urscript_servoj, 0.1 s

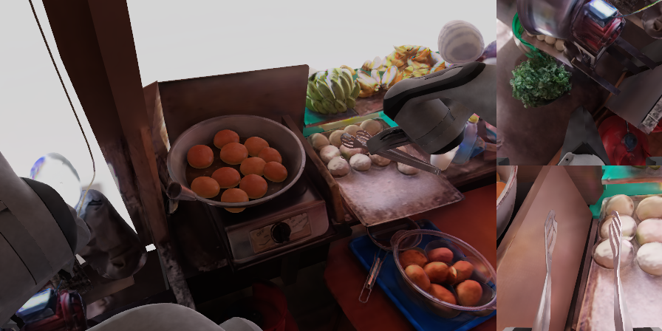R joints 21 2 -15 -137 57 156 -17, 550 -246 242, 40 37 -84, 36 -90 -23, 54. L joints 32 -59 15 -153 13 95 35, 154 512 408, 0 -1 -100, 75 -66 0, 78. Camera -242 279 983, 72 -15 -67, -20 -98 0
servoj([0.3684, 0.0370, -0.2640, -2.3948, 0.9948, 2.7289, -0.2954]) # right
rq_move(79) # right
servoj([0.5564, -1.0314, 0.2633, -2.6758, 0.2236, 1.6531, 0.6050]) # left
rq_move(0) # left

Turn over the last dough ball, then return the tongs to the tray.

servoj([0.3874, 0.0808, -0.2292, -2.4212, 1.5272, 2.8909, -0.8022]) # right
rq_move(82) # right
